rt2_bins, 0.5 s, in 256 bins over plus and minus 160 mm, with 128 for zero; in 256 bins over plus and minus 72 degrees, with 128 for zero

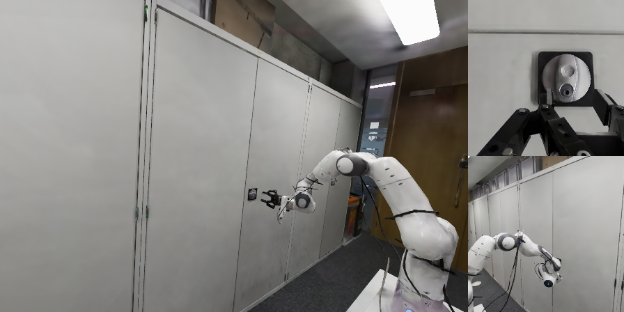R 790 4 448, 85 52 1, -1 0 100, 48. Camera -48 903 832, 80 -59 -9, -58 -81 9

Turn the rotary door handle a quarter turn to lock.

0 128 128 128 128 128 128 117
